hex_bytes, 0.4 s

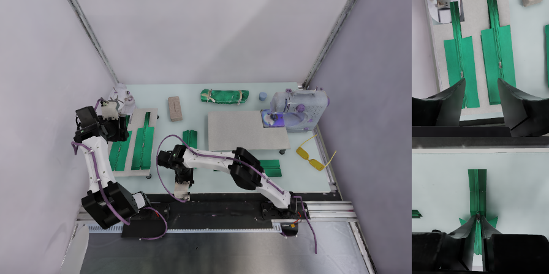R -109 915 349, 1 100 -4, -100 1 0, 8. L -386 748 469, 6 72 69, 100 0 -8, 54. Camera 958, -2 86 51, 100 2 0

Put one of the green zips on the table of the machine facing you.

7A9805873800800800FA6800800800800800800613
